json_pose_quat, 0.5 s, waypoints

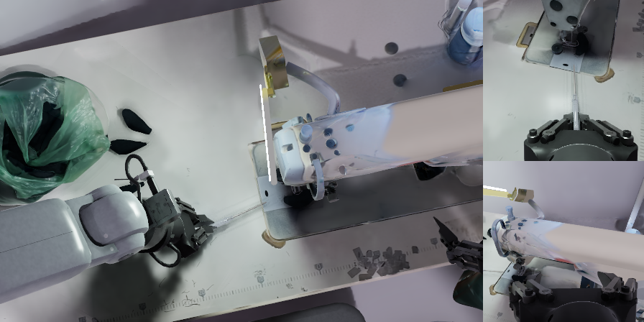R 301 -333 236, 79 21 -58, 27 -96 2, 89. L 397 14 30, 12 -50 -86, -97 -23 0, 9. Camera 92 32 1321, 30 -7 -95, -22 -98 0
{"right": {"position": [0.301, -0.333, 0.236], "rotation": [0.051, -0.880, -0.126, -0.455], "gripper": 0.089}, "left": {"position": [0.397, 0.014, 0.030], "rotation": [0.165, 0.757, -0.597, 0.208], "gripper": 0.009}}

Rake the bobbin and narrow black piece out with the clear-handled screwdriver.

{"left": {"position": [0.397, 0.005, 0.029], "rotation": [0.164, 0.757, -0.597, 0.209], "gripper": 0.000}}
